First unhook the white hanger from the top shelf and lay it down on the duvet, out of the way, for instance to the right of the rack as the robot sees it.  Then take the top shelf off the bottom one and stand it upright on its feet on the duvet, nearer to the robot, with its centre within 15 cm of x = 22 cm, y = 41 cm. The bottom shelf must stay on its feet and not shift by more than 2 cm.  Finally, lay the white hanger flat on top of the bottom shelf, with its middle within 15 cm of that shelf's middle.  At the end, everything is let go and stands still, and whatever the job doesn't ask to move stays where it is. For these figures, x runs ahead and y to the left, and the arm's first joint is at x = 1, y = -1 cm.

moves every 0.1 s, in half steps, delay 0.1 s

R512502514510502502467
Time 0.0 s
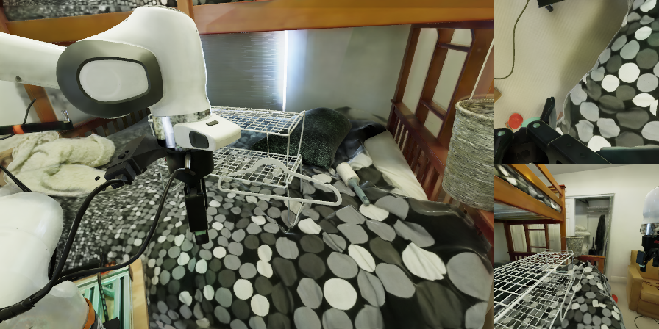C529 R478583334501599489478511597088e368501293

R524506528522506504467
R542510554539510509469
R559512571551512511478
R571514583560514514487
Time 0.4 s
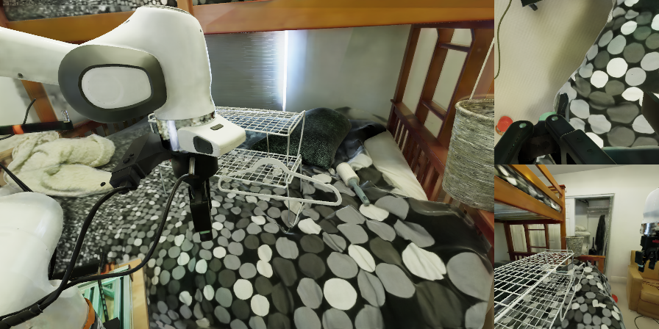C529 R480584338500600500482500598063e371500293

R580514591566514515500
R586512594568516516500
R588510594570516516500
R588510590570516516500
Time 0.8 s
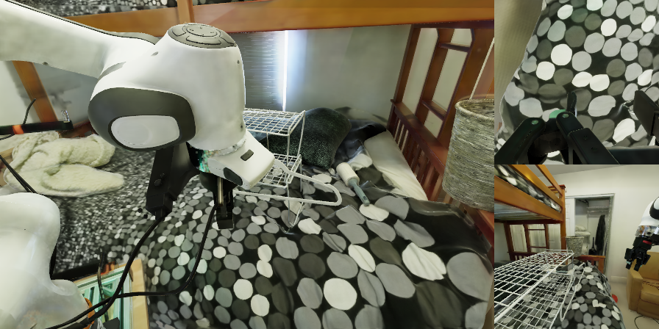C529 R489586350494594534492466594055e383494291

R591510588568516516500
R591512584569516514500
R593514585567516513500
R595516583565518513500
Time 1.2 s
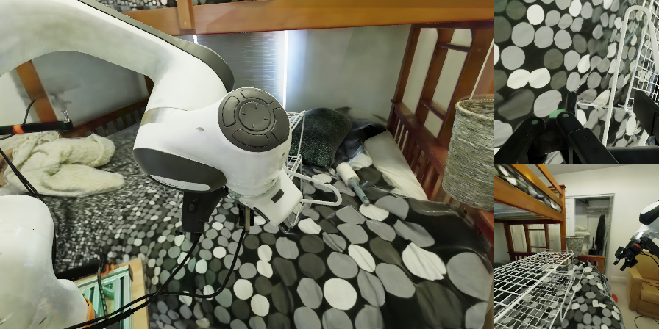C529 R498587364491573568504433574055e400489290

R598518581565518511500
R596518581563516511500
R594518579561514510500
R593518575555514509500
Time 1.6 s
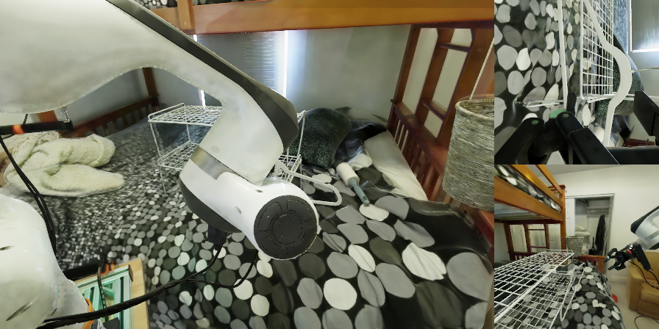C529 R507588375494548588516414548055e416487294

R590520570550512506500
R579522562542510505500
R570522554538508502500
R559518545530506501500
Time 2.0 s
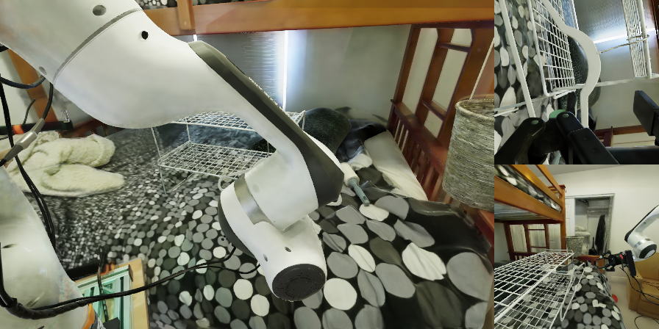C529 R518589386501518598525405517055e436489312

R551514537526504500500
R538508527516502499500
R528502517511500498500
R519496507507500497500
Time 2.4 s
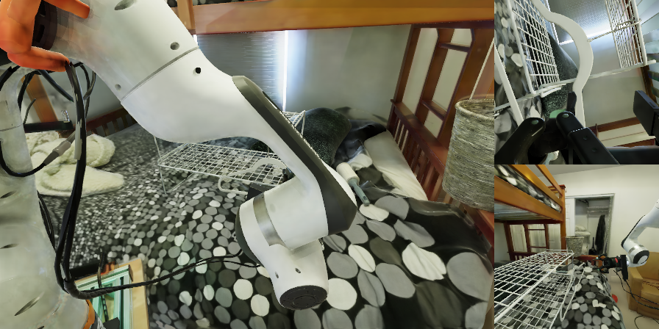C529 R523592391503507600528404506055e445494322

R516490503
R512490500
R512490500
R510494500
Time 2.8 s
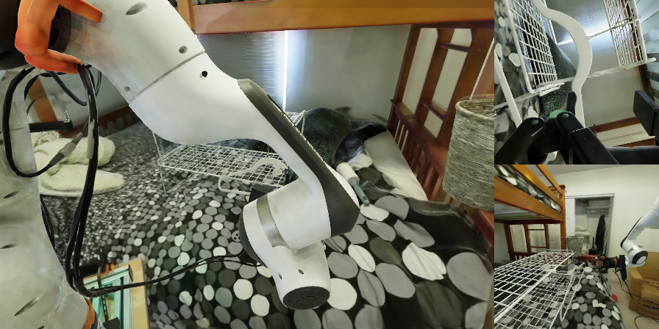C529 R524592392503505600527404504055e447495324

R506498501
R504502503
hold
hold
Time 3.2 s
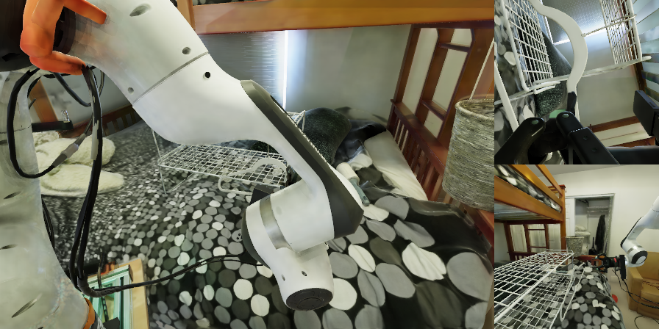C529 R525591392503504600526404503055e448495324

hold
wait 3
R495500515
R490502533498502500500
R481508564494502501500
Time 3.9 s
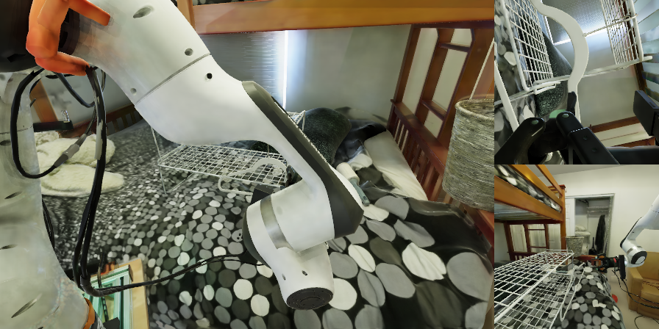C529 R525591392503504600526404503055e448495325

R475514587492504501500
R472518603490506500500
R472516607488506500500
R480512594490504500500
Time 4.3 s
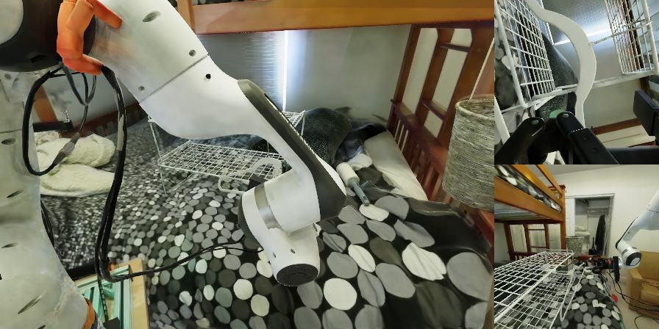C529 R524593403504504600527404503055e447496327

R488506581492504501500
R499502565494504499500
R505506554494504499500
R507510542492504501500
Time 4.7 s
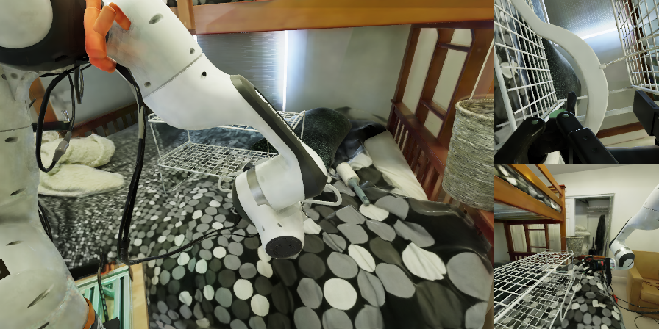C529 R521593417505505600527404504055e445496331

R506514536492502501500
R504514523492502501500
R504514515492502501500
R505514509494502501460
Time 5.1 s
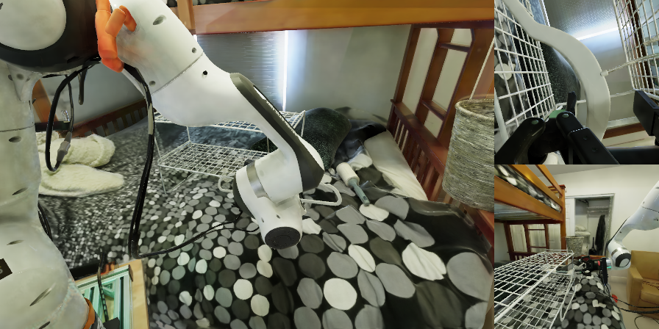C529 R521593422505506600526404504055e445496333

R503512505494502501460
R503510505494502501460
R501510504494502501460
R501508504494502501465
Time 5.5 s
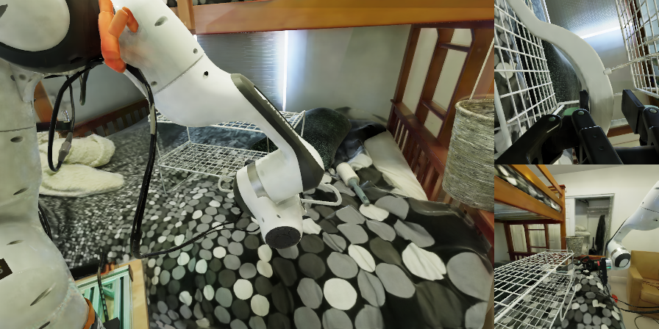C529 R521594422506506600526404505030e445497333

R501504504496502501474
R502500502498502502476
R500500498498502502477
R501500496500500502477
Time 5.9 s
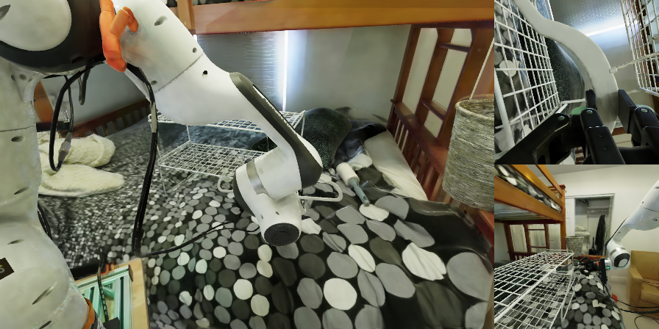C529 R521595423506508599526404506023e445497334

R501498496
R501498496
hold
hold
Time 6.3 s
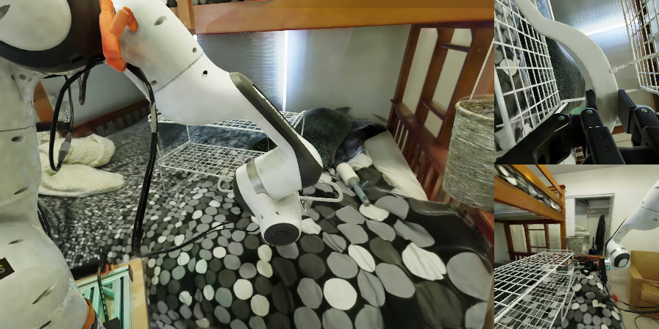C529 R522595423507508599526404506023e445497334

R496498499
R496498499
R496498499
R496498499
R496498499
R496498499
R496498499
R496498499
R496498499
R496498499
R498498500
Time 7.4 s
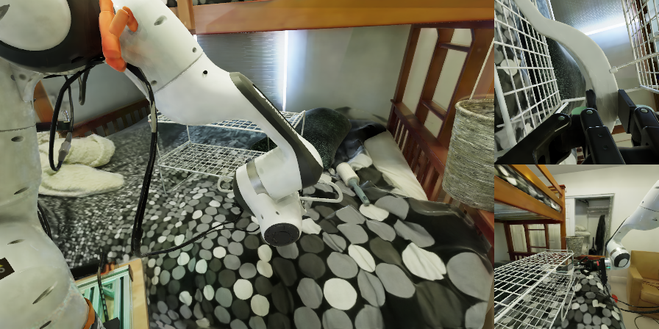C529 R522595423506509599527404507023e445497334

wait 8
R500484500
R500472498
R500448498
R499430496
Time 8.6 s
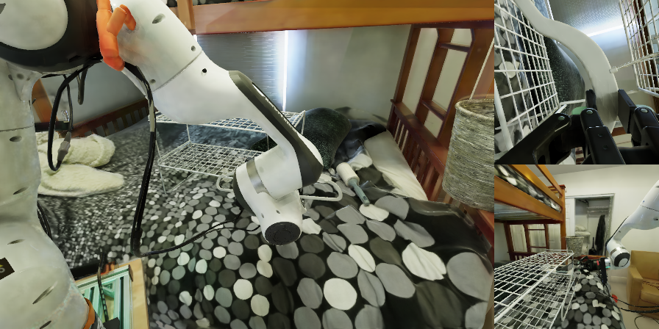C529 R521593423505508600527404506023e444496332

R495424483
R491428470
R481448446496504501490
R472468426496506501490
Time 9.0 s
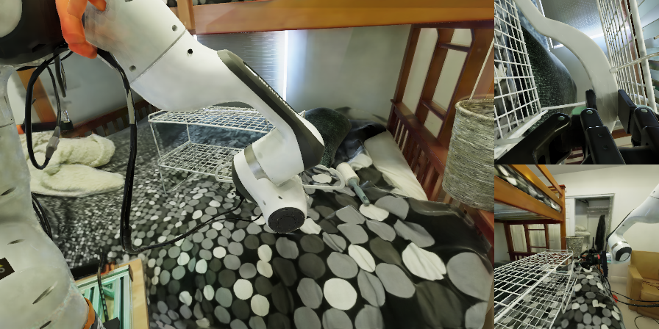C529 R521582422504507600526404505023e440493326

R477488399489506504490
R485498376485504508490
R502506358478504510490
R515508348474504512490
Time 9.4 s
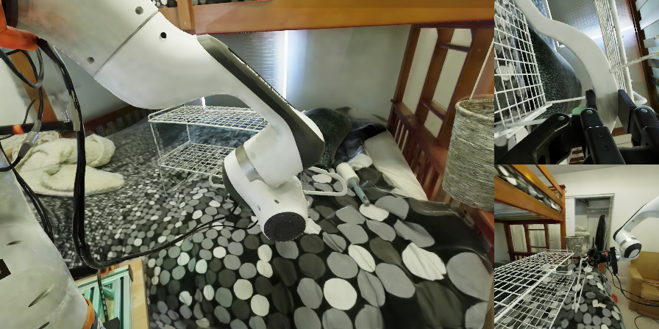C529 R519580408503512599528405510023e435489317

R535534364461504518490
R550558383449502524490
R568592432440502528490
R587616476434500529490
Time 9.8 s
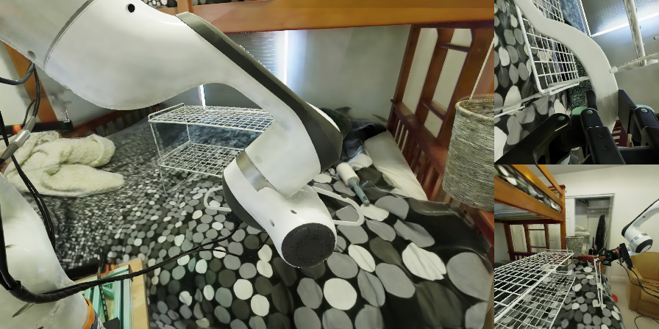C529 R523585387501530595537411528023e432488310

R601638513430498531490
R610658533425496534490
R614668544423496534490
R616672544421496533490
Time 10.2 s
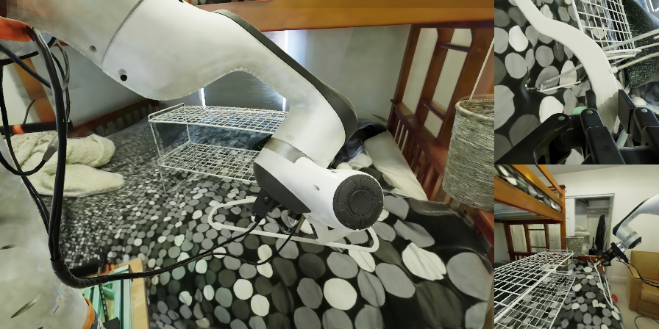C529 R532599384492558581550432553023e441492319

R619672542422496531490
R621670541424496532490
R619668540428496532490
R613668541432496533490
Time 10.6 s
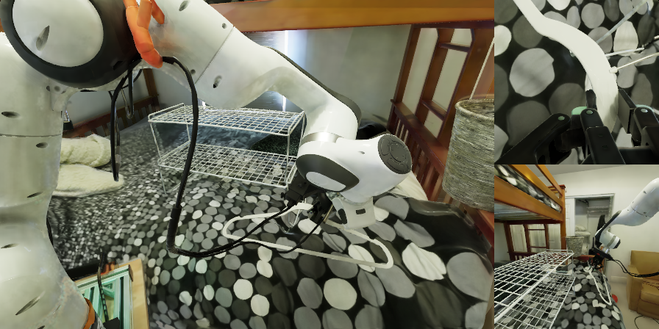C529 R546620388479582554558466574023e457506337

R597664539445496527490
R581658536458496521490
R559636532475496516490
R544614528486496512490
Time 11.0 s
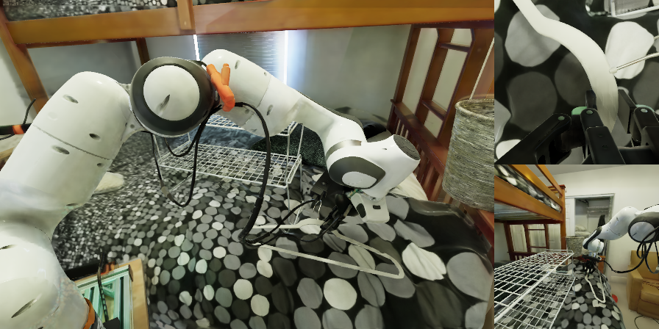C529 R557641393468590529560495580023e471528350

R532586526495496507490
R522566524
R516548525
R510538524
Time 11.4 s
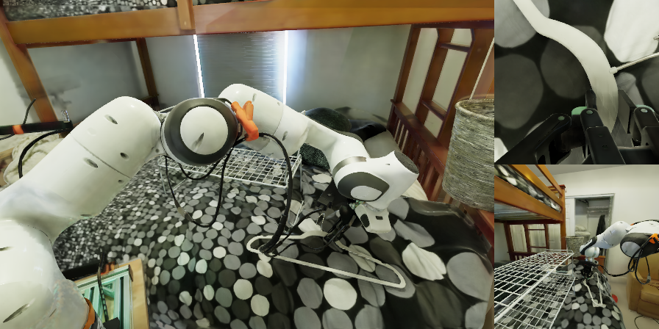C529 R561653394466591524559501581023e477542352

R505532521
R501530518
R497526516
R497522516
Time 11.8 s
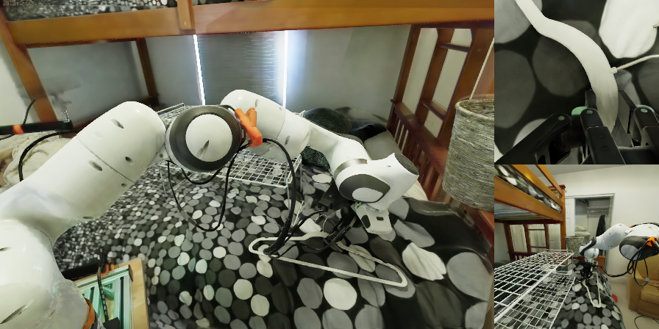C529 R562655395466591524559501581023e478545352

R497520516
R497520516503498505490
R496520513
R496520513
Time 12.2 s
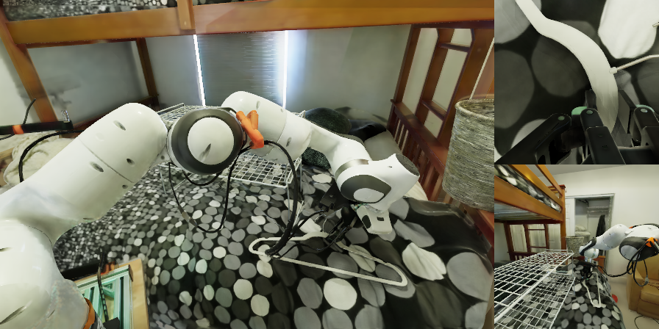C529 R562655395465591524559501581023e479545351

R496520513
R496520513
R496520513
R496506513
R496492513
R496492513
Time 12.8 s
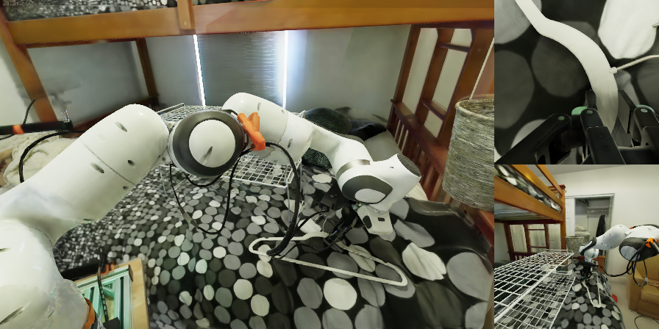C529 R562655395464590524559501581023e479546351

R496492511
R495494507502500500532
R495494503502500500532
R496494501502500500532
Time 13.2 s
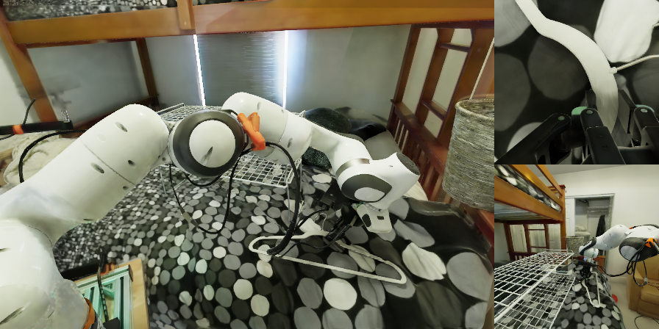C529 R562654397464590525558501581026e479546351

R496494501502500500525
R496494501502500500516
R496494501502500500508
R498494502
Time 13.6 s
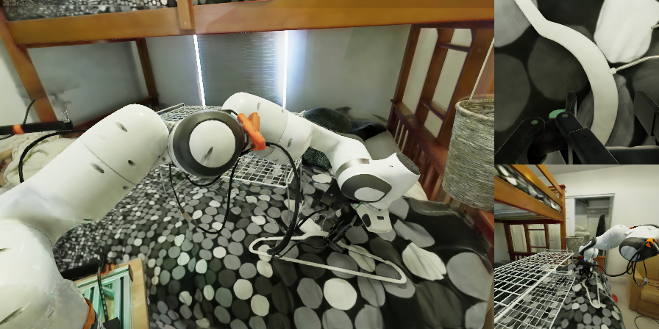C529 R562654397464590525558501581055e479546351

R498494502
R498496500
R496498499
R496498497
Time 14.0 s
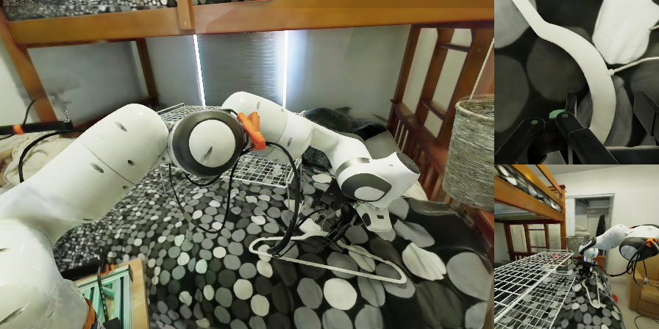C529 R562654397465590525558500581055e479546351

R496500497
R496500497
hold
hold
hold
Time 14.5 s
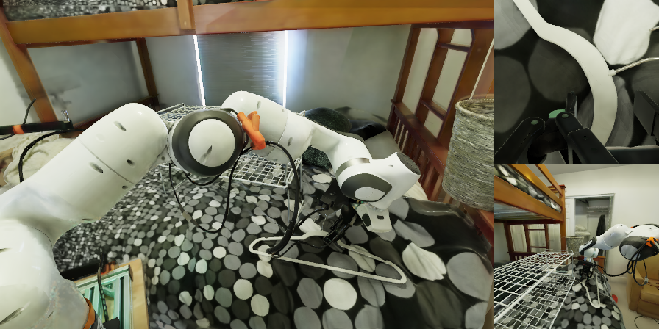C529 R562653397464590525559500581055e479545351

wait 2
R504486499
R507470497
R509440493
R510416488
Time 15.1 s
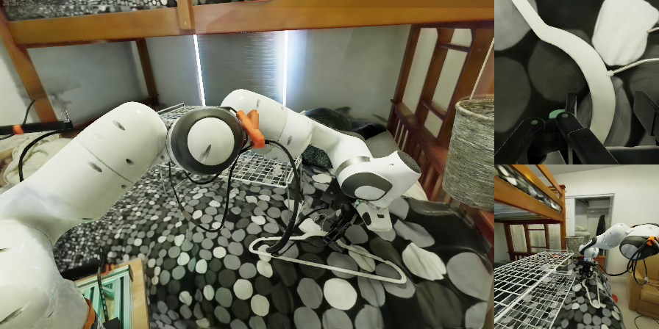C529 R562652397464590526559500581055e479545351

R490384486499484494511
R468364484500470488511
R439352488503454480509
R412348491504442474500
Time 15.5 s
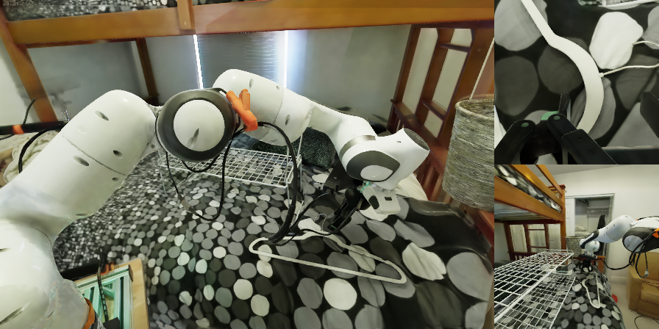C529 R562636396466591524551496586066e475534349

R398350491505436470500
R396356489508434467500
R399362487510432465500
R403366484510432465500
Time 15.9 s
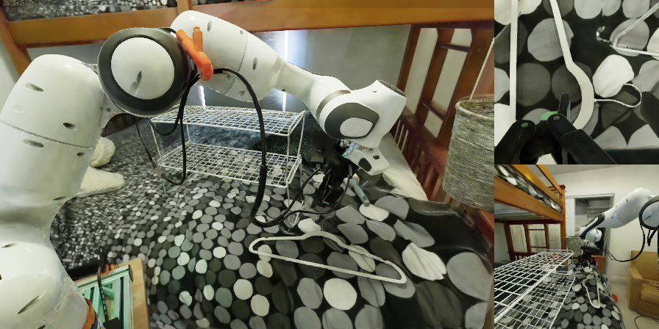C529 R550613397471594517519489597066e461514346

R410368483512432466500
R414368483512432466500
R415366488512434464500
R416366494514434464500
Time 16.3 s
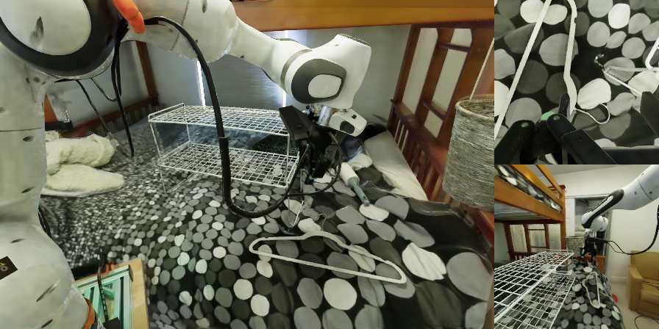C529 R538595396479597512486484598066e446499337

R409368509514434464500
R405372520514432464500
R400386542514436464500
R397398558514440466500
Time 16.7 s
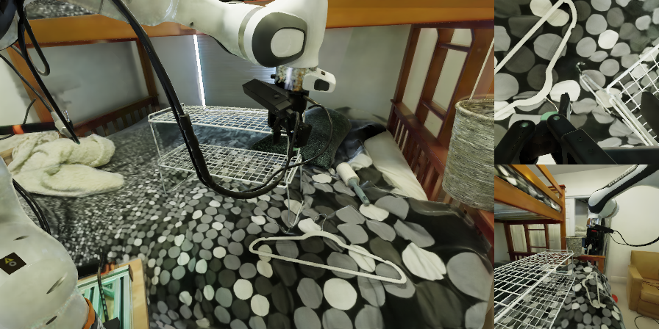C529 R523574397490599512451484586066e432489321

R397422580511446469500
R401442595511452473500
R410470613510462477500
R418488622508468479500
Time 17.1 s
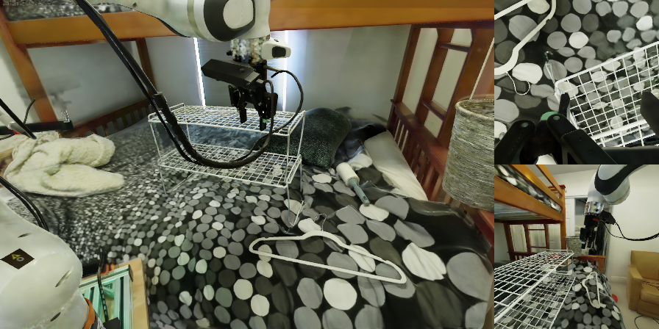C529 R504560407499599516425489565066e422486309

R427504630507474483500
R433512635507480485500
R438516638506484487500
R444518641504486487500
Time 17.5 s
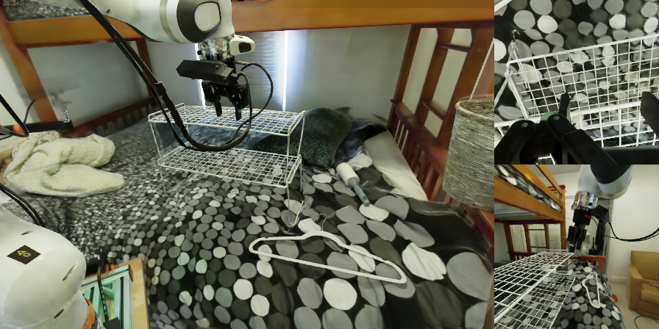C529 R485559426504598520413494548066e419486310

R453516634504490489500
R462510631504492489500
R476504620506496491500
R483502611506496491500
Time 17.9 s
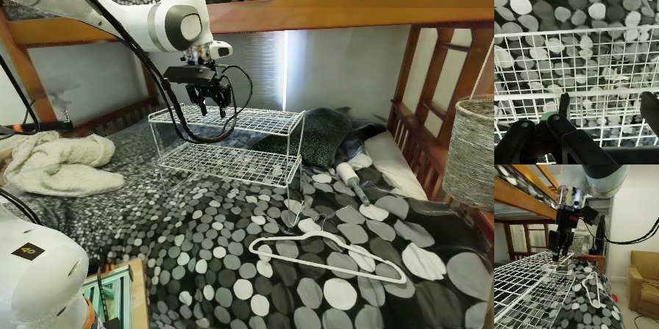C529 R472562441506597521408498539066e420487317

R494500594505500493500
R502500584505502495500
R513498567505504497500
R521496554505506497500
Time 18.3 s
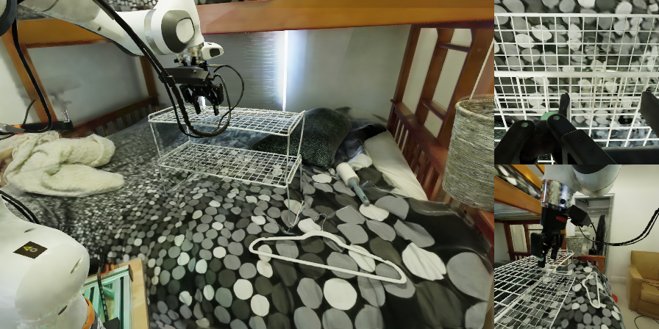C529 R466563450508597522406500534066e420487322

R527496543505508497500
R528494539505508497500
R526496537505508497500
R526496537504508499500
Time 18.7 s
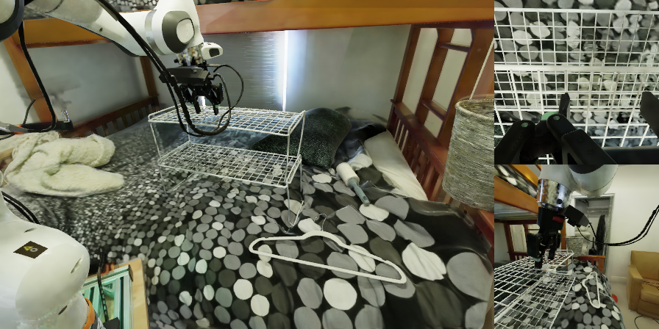C529 R466563451508597523406500534066e421488324

R523498532502506498500
R518498525
R511496516
R503496507
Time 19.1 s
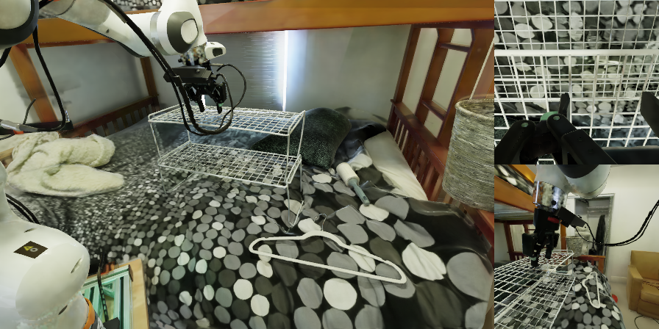C529 R469563455510597523407500537066e422488327

R498496500
R497496493
R497498491
R497498491
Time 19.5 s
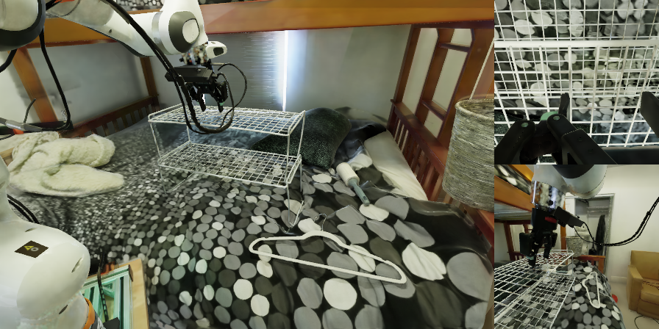C529 R469562457510597524407500537066e422489328

R497498491
R495498491
R495498491
R495498491
R497500491
R497502491
R497504491
R497504491
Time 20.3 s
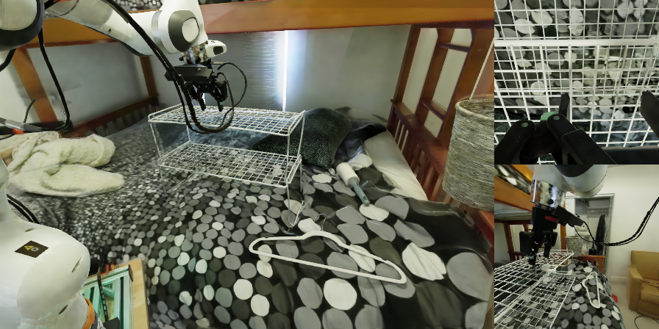C529 R469562457510597524407500537066e422489328

R497504493
R499502496
hold
hold
